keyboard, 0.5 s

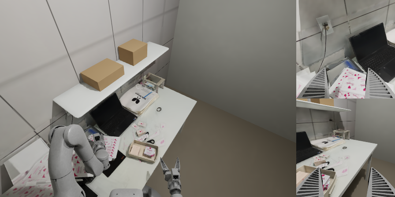R 195 1075 411, -1 33 94, 100 1 1, 118. L -383 1006 543, -46 53 71, 88 20 42, 99. Camera 1311, 2 72 70, 100 -3 0

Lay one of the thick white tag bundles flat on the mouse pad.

L> a27 r13 s13 i1 q4 j1
